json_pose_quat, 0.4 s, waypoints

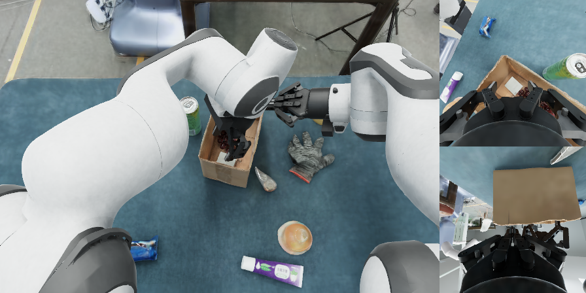R 666 -112 192, 18 88 -43, -98 22 3, 1. L 566 0 143, -26 30 -92, 89 43 -11, 75. Camera 255 -7 871, 39 2 -92, 6 -100 0
{"right": {"position": [0.666, -0.112, 0.192], "rotation": [0.409, -0.523, 0.664, 0.343], "gripper": 0.001}, "left": {"position": [0.566, 0.000, 0.143], "rotation": [0.194, -0.530, -0.824, -0.056], "gripper": 0.075}}

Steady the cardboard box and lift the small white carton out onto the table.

{"right": {"position": [0.676, -0.112, 0.172], "rotation": [0.420, -0.526, 0.659, 0.337], "gripper": 0.000}, "left": {"position": [0.566, -0.005, 0.068], "rotation": [0.188, -0.525, -0.828, -0.054]}}
